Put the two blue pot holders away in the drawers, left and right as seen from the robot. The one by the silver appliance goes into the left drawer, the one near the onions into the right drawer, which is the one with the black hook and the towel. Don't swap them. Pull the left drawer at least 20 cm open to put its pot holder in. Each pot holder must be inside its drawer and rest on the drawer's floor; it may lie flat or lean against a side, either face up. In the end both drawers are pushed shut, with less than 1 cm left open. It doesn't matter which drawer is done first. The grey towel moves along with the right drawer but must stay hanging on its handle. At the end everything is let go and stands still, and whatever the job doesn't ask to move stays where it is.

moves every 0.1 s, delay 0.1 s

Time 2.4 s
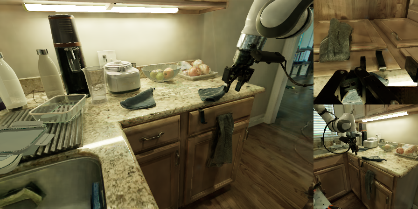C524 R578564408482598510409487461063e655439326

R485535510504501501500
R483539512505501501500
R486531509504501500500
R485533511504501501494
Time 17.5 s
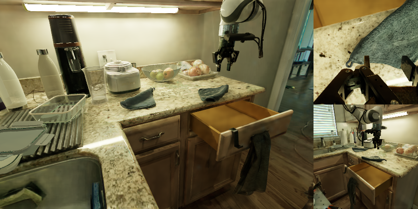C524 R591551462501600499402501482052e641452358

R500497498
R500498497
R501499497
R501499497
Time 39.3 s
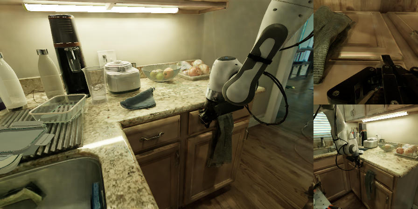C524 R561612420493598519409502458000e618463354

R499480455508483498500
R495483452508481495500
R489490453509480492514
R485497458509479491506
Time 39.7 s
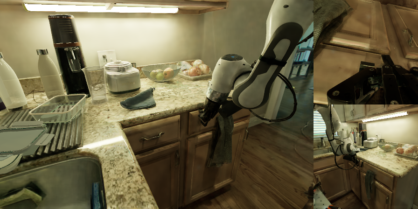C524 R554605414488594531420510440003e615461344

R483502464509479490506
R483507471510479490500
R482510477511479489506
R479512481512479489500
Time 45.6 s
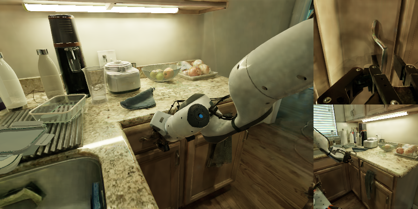C524 R493614402460567563527574439021e585506308

R498501498500499501480
R498501498500499501489
R498500498500499501490
R498500498500499501490
R498500498
R497500498
R498500498
R498500498
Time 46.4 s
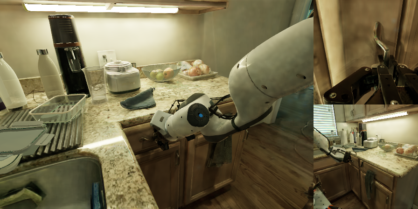C524 R493614402460567563527574438010e585506308

R499500495
R500500493
R503500485
R506500477
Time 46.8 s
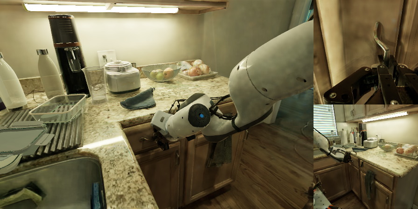C524 R493614402459566563527575439010e585507306

R512501464
R517501453
R520501444
R522500440
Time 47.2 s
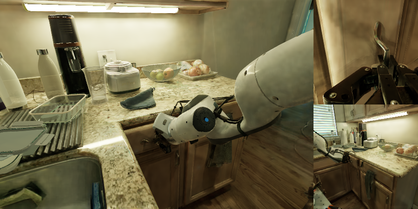C524 R496614395459565564527575440011e587508298

R518500449
R518500449
R518500449
R515500456
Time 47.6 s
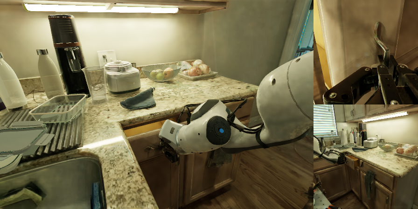C524 R501614383459565564527576441010e591507286

R517500453
R518500449
R516500455
R517500450
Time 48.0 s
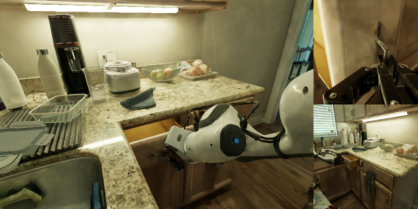C524 R505614373459565564527576441010e595507277

R519500447
R516500453
R518500449
R519500446497501499490
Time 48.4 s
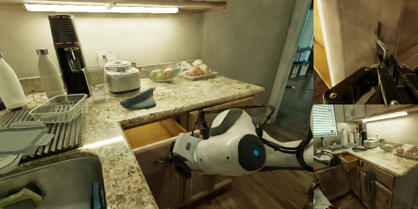C524 R509614364458564564527576441010e601506269

R517500451497501499490
R517500451497501499490
R516500453497501499490
R515500456497501499490
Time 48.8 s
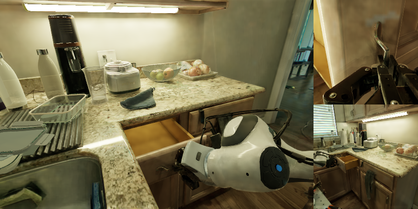C524 R513614355457564564527577442010e606505263

R512500462496501499490
R511500465496501498490
R510500468496501498490
R509500470496502498490
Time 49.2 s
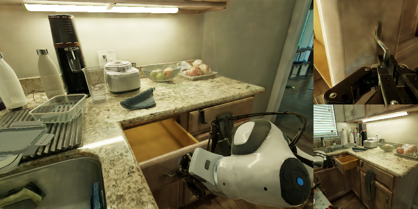C524 R516614349457563564527577442010e610504259

R509500471496502498490
R508500471496502498490
R508500471496502498490
R508500471496502499490
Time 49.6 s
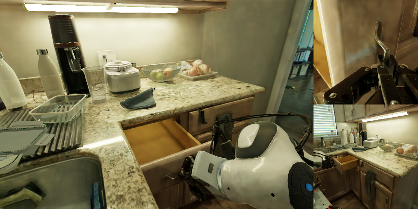C524 R517614347457564564527577442010e612503258

R508500473496501499490
R507500474497501499490
R506500477497501499523
R505500479497502498523
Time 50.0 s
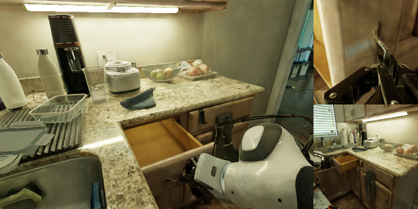C524 R518614344457564564527577442011e614502257

R504500481497502498522
R507502485497502498514
R508505490497502497505
R509506495498502497500
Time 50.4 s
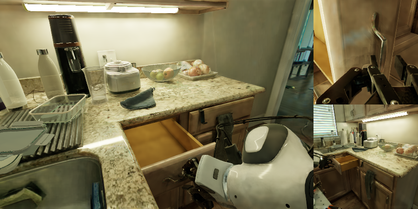C524 R517612340457564563526576440034e615500257

R508506499499501497500
R505504502
R502502503
R499501503
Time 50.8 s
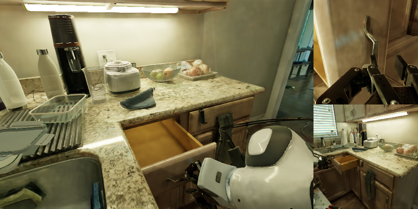C524 R519614339459566563527575439034e615498257

R498501502
R498500500
R498500499
R498500498
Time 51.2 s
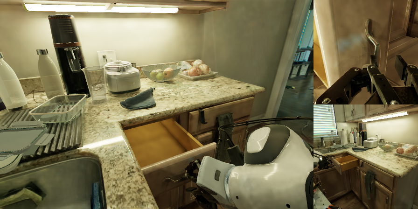C524 R519614340459566563527574439034e614497258

R498500498
R498500498
R498500499
R498500499
R498500499
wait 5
R507487490500500501500
R514473479499501501500
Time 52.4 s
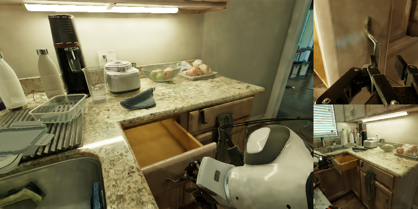C524 R519614339459566563527574439034e616496258

R515454481495506504500
R517438489492512506500
R516429500487518508500
R516427507484522509500
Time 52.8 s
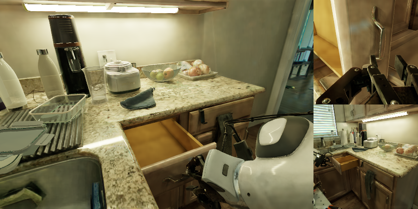C524 R518599335457565562520574436034e621485259

R515434515481523509500
R514442518480523508500
R511457525480522508500
R507469529481520507500
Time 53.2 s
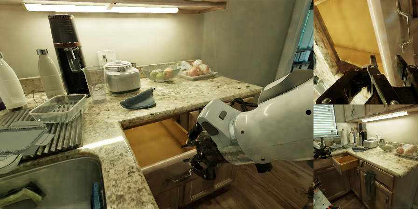C524 R518581340461569561499566425034e625469268

R506482524485516505500
R502488529486515505500
R497490532487515506500
R494491531488514505500
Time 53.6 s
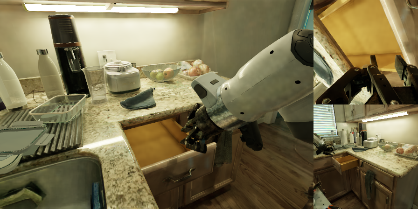C524 R518573352465575556480552417034e625459281

R490491534488514506506
R488490535487514507506
R488490532488513506500
R487489533487513506500
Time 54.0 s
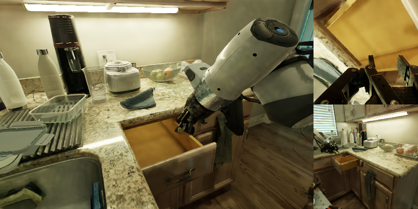C524 R515571364467579553465542416040e621456291

R487489534487514507500
R489490531488513506500
R489490532488513506500
R489490533487514506500
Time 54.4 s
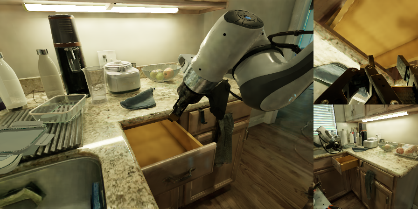C524 R511567376467581548451529418040e618455302

R489492530488513505500
R489492532488513505505
R489493533487513505505
R490495529488512505500
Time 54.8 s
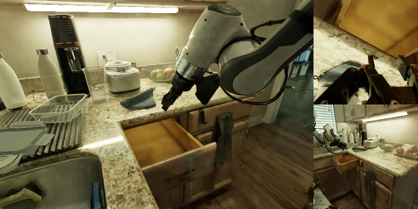C524 R508563388466584544438516423045e616454312

R489495532488513505500
R489496532487514505500
R489499529488513504500
R488500531488513504500
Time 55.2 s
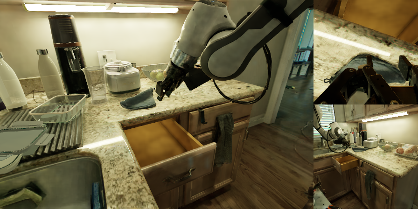C524 R504559400465585539428502431045e615455321

R487501533487513505500
R487505530488512504500
R485507533488513504506
R484509533488513504506
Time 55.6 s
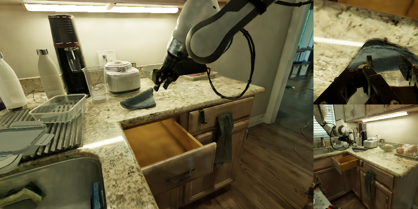C524 R502554411463586534420489441046e614456328

R483511531488512504500
R485515521491508502500
R486517516492507501500
R487518512492506501500
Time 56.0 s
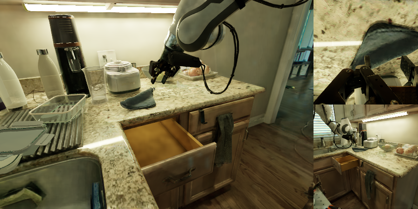C524 R499551421462587532415481451051e612459333

R487518510492506501500
R489518509493506501500
R490518508493505500500
R491519505493505500500
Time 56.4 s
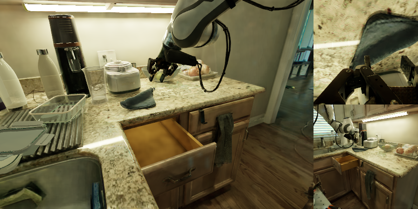C524 R498550425460587530414477455051e610461335

R491519503493505500500
R491519503493505500500
R492520503493505500500
R492520501494504499500
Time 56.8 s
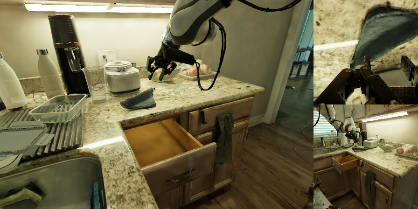C524 R496549429460587529413473458051e609463337

R493521498495504499500
R494522495495503499500
R494523493495503499500
R495522493495503498500
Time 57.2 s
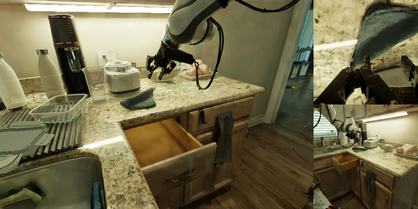C524 R496549430459587529413473459051e609464338

R495522494495503498500
R496519495496502499500
R496513498
R498506499
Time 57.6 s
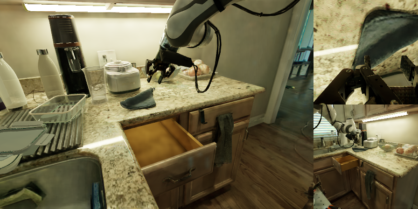C524 R495555428461588526412473462051e607465339

hold
R501497500
R502496499
R502498499
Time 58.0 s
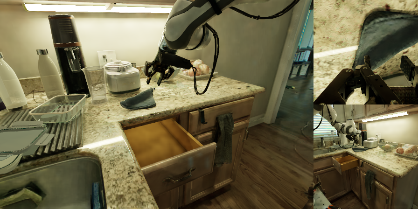C524 R494555429461588526412472462051e606467339

R502499498
R502499498
R502499498
R502499498
R502499498
R502499498
R496509507500501500500
R490519516499502500500
R488522519
R482529528500503500500
